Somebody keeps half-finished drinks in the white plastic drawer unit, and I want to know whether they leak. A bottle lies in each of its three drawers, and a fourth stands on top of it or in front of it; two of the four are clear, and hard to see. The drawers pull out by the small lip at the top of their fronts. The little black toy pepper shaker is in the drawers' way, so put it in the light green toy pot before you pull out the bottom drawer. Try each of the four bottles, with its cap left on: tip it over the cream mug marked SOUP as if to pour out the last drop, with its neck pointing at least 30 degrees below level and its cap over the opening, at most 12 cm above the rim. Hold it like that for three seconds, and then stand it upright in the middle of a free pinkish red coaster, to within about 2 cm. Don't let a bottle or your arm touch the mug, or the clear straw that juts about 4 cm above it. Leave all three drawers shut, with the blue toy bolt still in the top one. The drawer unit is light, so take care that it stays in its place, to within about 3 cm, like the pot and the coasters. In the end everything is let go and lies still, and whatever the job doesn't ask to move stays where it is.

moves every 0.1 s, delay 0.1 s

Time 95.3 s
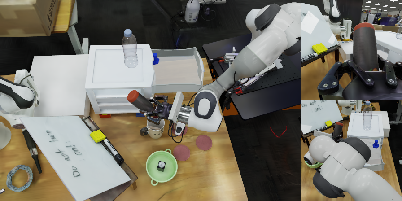C559 R488745392406510533532493594058e625669431

hold
hold
hold
hold
hold
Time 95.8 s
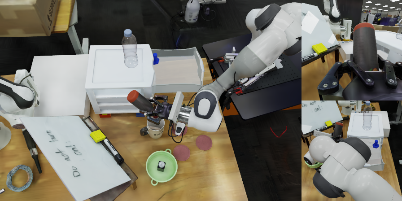C559 R488745392406510533532493594058e625669431

R500492500494500501490
R501484499487500501490
R504482497475499501490
R508484496465499501490
R514491496459499500490
R520498495456500499490
R528504491455501499490
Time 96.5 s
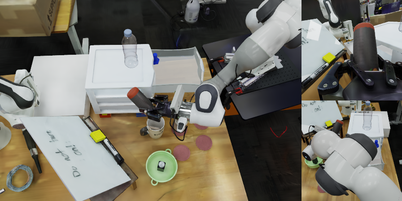C559 R488738388405517527531525592058e625663436

R533508488455502499490
R538511483455503498490
R541513480456504498490
R544513476456505498490
R546514473456506498490
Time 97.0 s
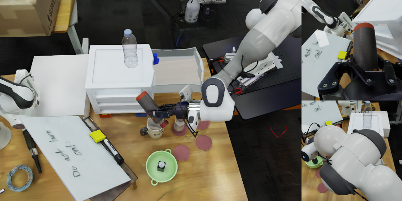C559 R499740381406530516533569564058e628656441

R547515471456506497490
R547516470456507496490
R545517471457508495490
R544517471457509495490
R541520474457510494490
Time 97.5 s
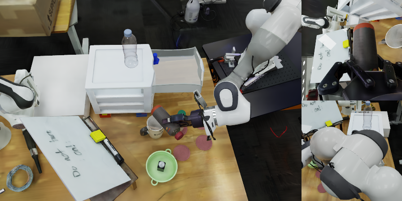C559 R515745366408538504538591517058e632654442

R539523477457511493490
R534528482458512492490
R530531487459513491490
R525537492460514490490
R521542496460514490490
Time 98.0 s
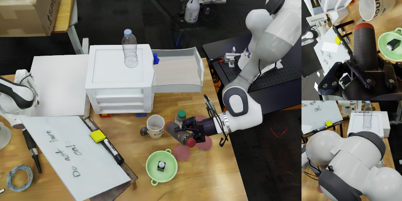C559 R528752356411545493545582463058e634654441

R516549500461515489490
R513554503461516488490
R509557506462517487490
R506558508462518486490
R503556509464519486490
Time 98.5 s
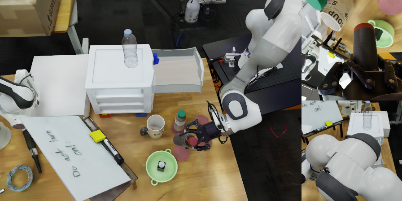C559 R534767355416551484543546422058e633657439

R501553509465520485490
R500547506471518487490
R499541503476515489490
R497537500484510493490
R497536499491506496490
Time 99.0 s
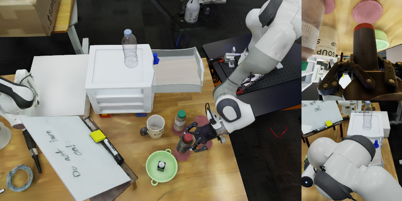C559 R536782358420557480528507404058e629662435

R496533499495503497490
R497530499497502498490
R496523500
R496517500
R496512501
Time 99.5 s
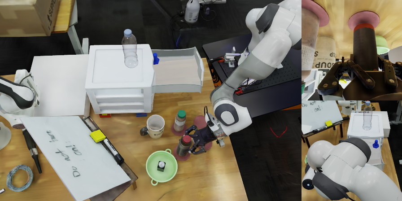C559 R536790357421557480526501403058e627666432

R497510501
R497510502
R498511502
R498510502
R498507501
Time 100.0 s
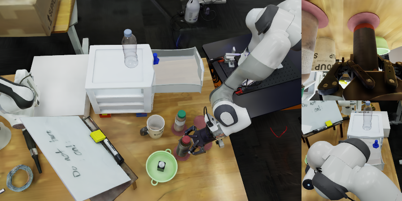C559 R536791357421558480525500403058e627667431

R498504500
hold
hold
hold
hold
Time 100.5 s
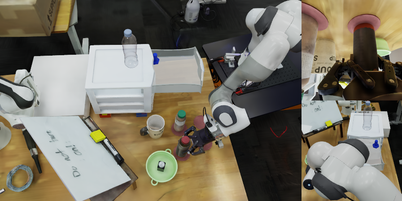C559 R535793357421558480525500403058e626668431

hold
R500500501500500500520
R500500501500500500520
R500500501500500500520
R501500500501500500512
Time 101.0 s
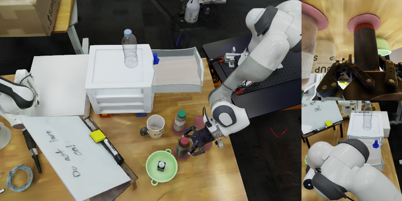C559 R535793357421558480525500403070e626668431

R502500500
R503500500
R503500500
R502500501
hold
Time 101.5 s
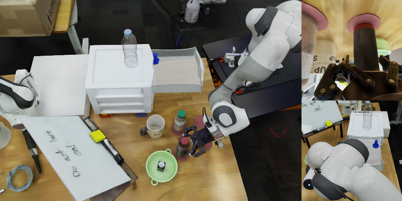C559 R535793357421558480525500403077e626669430

R501500502
R500500502
R500500502
R501500502
hold
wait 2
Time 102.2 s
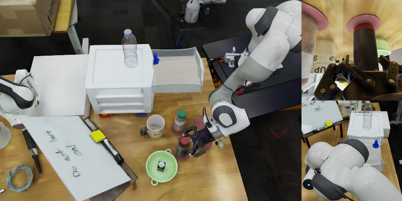C559 R535793357421558480525500403077e627668431

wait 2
R507494503
R513489504
R520484505
R523478507
R527473510
R530469513
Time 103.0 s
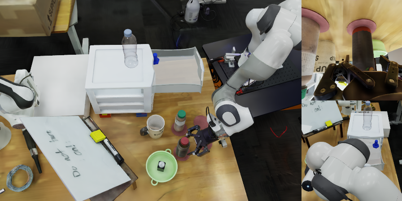C559 R540791357422560480525500403077e629665432

R532467517500501502460
R533466521500501502460
R532466530502501502460
R530466538503501502460
R529464555505503504460
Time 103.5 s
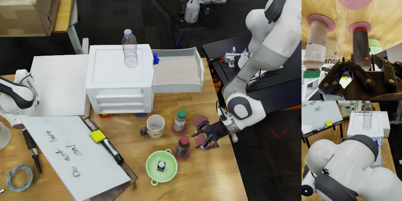C559 R552783362423560480526501403050e635656439

R530461570507505507460
R531460582510507510466
R533459588511508512476
R534459590513510514486
R533458591514511516500
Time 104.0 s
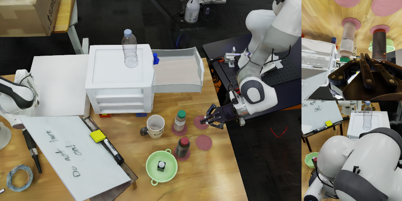C559 R562774387417555493517514403003e641644455

R531457589515512517500
R529456587516513518500
R525455586516514519500
R521454584517515519500
R509454581518518518500
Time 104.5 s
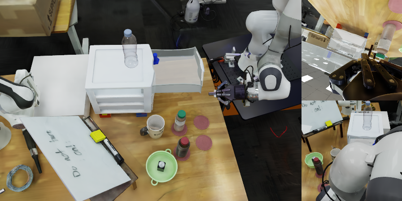C559 R574762421409535520494538408001e647637468

R498455578519520517500
R477464555515517512500
R460473532511514508500
R445482513506509505500
R435487500503505504500
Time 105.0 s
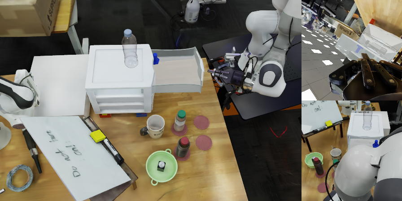C559 R571752447412515546468554422001e647636471

R431490492501502504500
R431494488
R436496486
R440496486
R446497486499498502500
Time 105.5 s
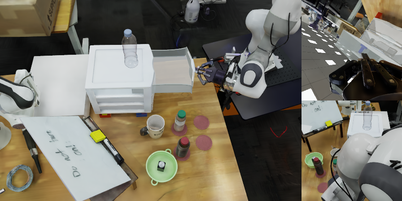C559 R550750449415513550464556425001e641638467

R449497486499498502500
R453497487499498502500
R456496487500497502500
R458496487500497502500
R459497487499497502500
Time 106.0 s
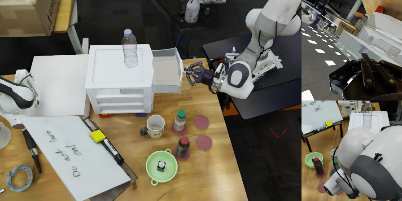C559 R537750449415513551464556425001e636640463

R459497487499497503500
R459496488499497503500
R458496488500497502500
R458496488500498502500
R458496488499498502500
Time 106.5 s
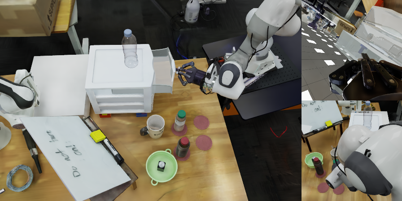C559 R526750448415513551464556425001e633642460

R458496488499497502500
R458496488500497502500
R458496488500497502500
R458496488500497503500
R458496488500497503500
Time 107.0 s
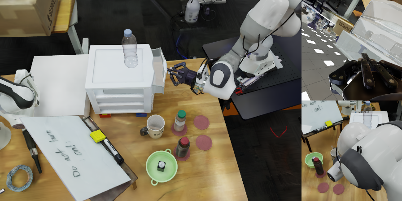C559 R516750448415513551464556425001e629645458

R458497488500497503500
R458497489500497502500
R467497489500497502500
R475496489500497502500
R482496490500497502500
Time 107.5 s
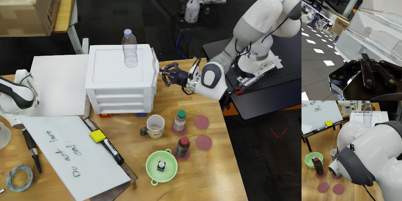C559 R507750447415513551463555425001e625648455

R485496490500497502500
R487496490499497502500
R487496491499497502500
R489496492499497502500
R492498495
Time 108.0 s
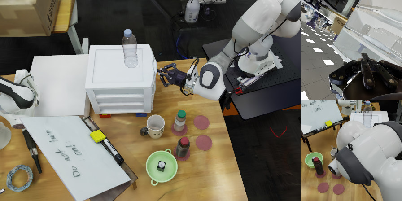C559 R504749446414512550464555425001e624649454

R496499497
R498500498
hold
hold
hold
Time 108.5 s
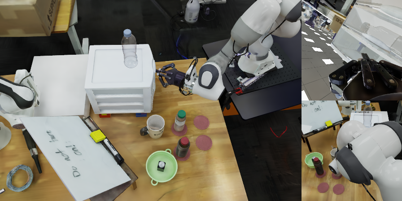C559 R503749445414511549464555424001e623649454

hold
hold
hold
hold
R517500501501500499528
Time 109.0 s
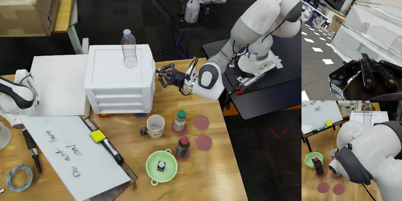C559 R502749445413511549464554424001e623649454

R533500502502500499528
R542503502512498492525
R548503503521497487516
R538502504529496481506
R527502505532495479500
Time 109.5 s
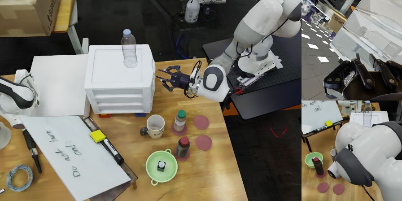C559 R509753442412513546472565429029e625648454

R520503505534495477500
R517507503534494476500
R518512500534493476500
R519516498534491476500
R513516500532491479500
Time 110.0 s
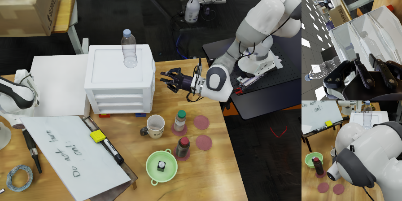C559 R512756440412517543499592461028e626648454

R507516503530490482500
R492514511521493488500
R480513518513496492500
R483509517507499495500
R489505512505500497500
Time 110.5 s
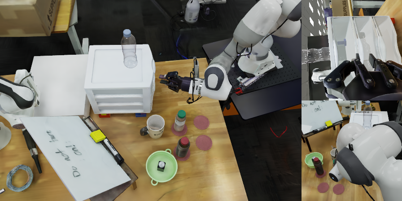C559 R510761441410521539517598488028e624649454

R498502505503501498500
R503501501503500498500
R504501501
R505500502
R505500502
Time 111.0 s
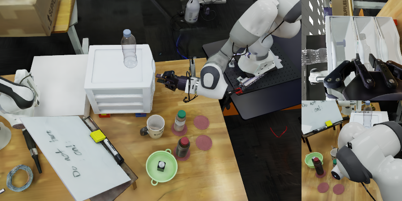C559 R507762442411521540519598491028e622650453

R505499503
R505499503
R504500504
R504500503
R503499502
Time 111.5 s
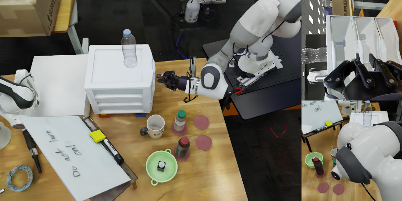C559 R508762442411521540519598492028e623650453

R502499501
R501498501
R501498501
R500498501
R500498500
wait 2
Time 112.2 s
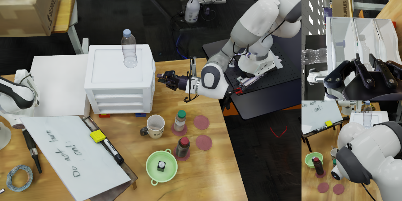C559 R508762443411521540520598492028e623649453

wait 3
R496501501
R491502503
R487503504
R484504504
R482505503
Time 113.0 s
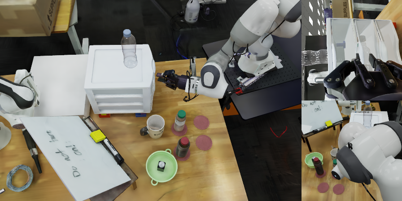C559 R508762444411522541520598491028e623649454

R481505501
R483506499
R486506497
R488506496
R490506495
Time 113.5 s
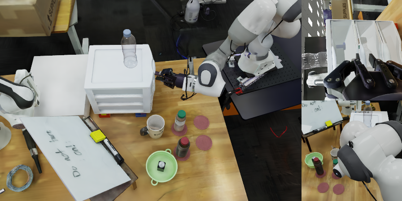C559 R505761446412522542520597491028e622649454

R490506495
R490506495
R491505496500499501472
R493504498500500501472
R496503498499500501475
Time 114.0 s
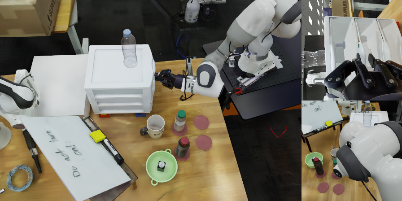C559 R503762445411522541520598492021e621651453

R499501499499500501485
R501503499499500500489
R501503499499500500489
R501503499499500500489
R501503499
R501503499
R501503499
R501503499
R501503499
R501503499
R501503499
R501503499
R501503499
R501503499
R501503499
R501503499
R501503499
R501503499
R501503499
R501503499
R501503499
R514503500
R527503500
R548503501
R567503502
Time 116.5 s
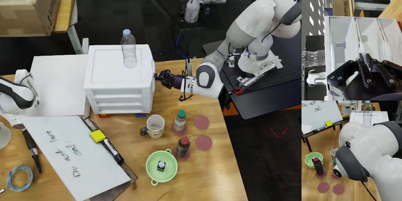C559 R503762445411520541518598492012e621651453

R582503502
R589503503
R592503503499500497490
R591503503499499497490
R590503504499499497490
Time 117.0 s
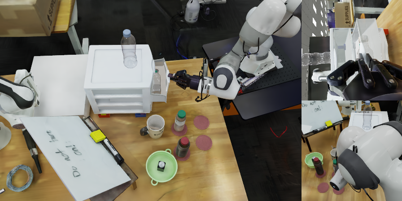C559 R525762445411518542516598492012e628646456

R588503505499499496490
R582503505499499496490
R576502505499499496490
R564502505499499496490
R554502505499499497490
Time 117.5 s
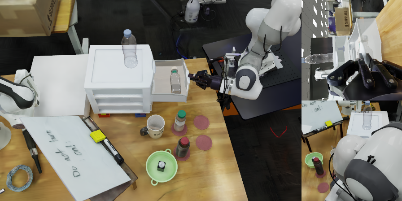C559 R551763445411518542516598492012e637642460

R538501505499499497490
R526501505499499497490
R518500504500500497490
R514499504
R514499504
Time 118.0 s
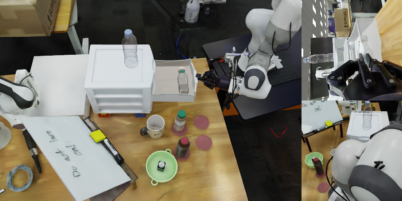C559 R559763445411519541517598491012e640640461

R514499504
R512499504
R508499504
R504500504
R501500504
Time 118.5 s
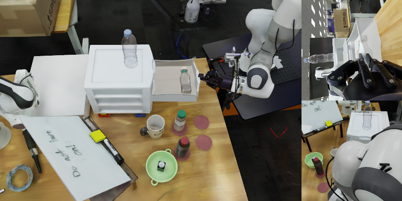C559 R563763445411520541518598491012e642639463

R499501504
R499502504
R498502504
R498502503
R498502503
R498502503
R498502503
R498502503
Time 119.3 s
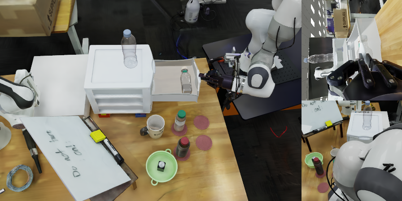C559 R563763446411521541519598492012e642639464

R498502503
R498502502
R498502502
R499501502
R499501501
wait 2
R499501501499500500519
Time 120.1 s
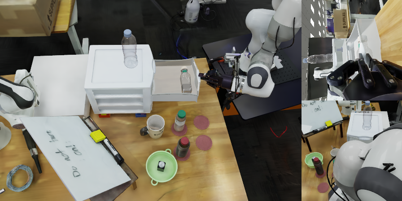C559 R563763446411521541520598492012e642639464

R499501500499500500519
R499501500499500501519
R499496499500499502509
R499494496500499503500
R499493493500498503500
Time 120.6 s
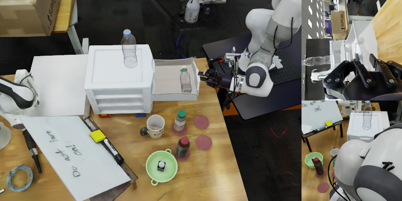C559 R563765448413524542522597491031e641639464

R499493493500498503500
R499493493500498503500
R499493493500498503500
R499493494500499503500
R500494495
R500497497
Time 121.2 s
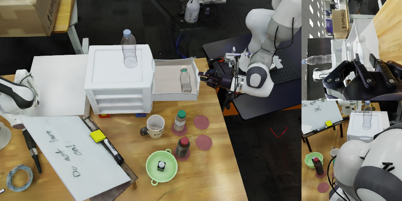C559 R563764447412522541520598491031e642639464

hold
R513497495501501496540
R525494490501502492540
R528491485502504479537
R525487482503505468528
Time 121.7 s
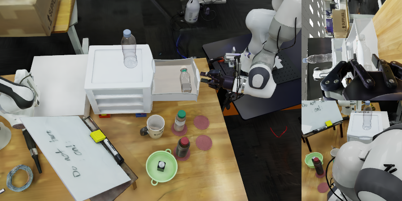C559 R566763444412523542522597492047e643638466

R510484481501505459518
R497483482497504454509
R483484485493502453500
R475485486490501453500
R469487487486499454500
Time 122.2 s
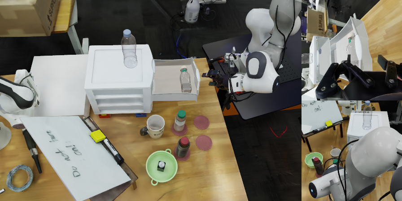C559 R568759438436560548564576489070e645634483

R466488486483498456500
R462488488479496459500
R458487490477495461500
R457485496473493465500
R454485501470492469500
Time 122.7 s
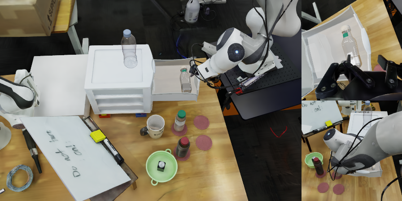C559 R557754436482594530594526477070e642634492

R456484512466490475500
R459484521464489481500
R468487530462487490500
R477490535461486496500
R487500527466487503500
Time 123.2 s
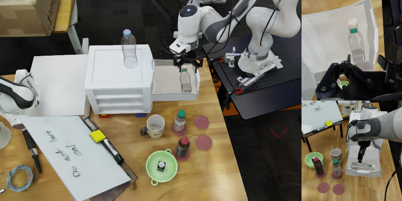C559 R545749443512598487598486487070e638634495

R496509518470489508500
R500509506479493509500
R499505501487496508500
R496500498493499506500
R493496497495500506500
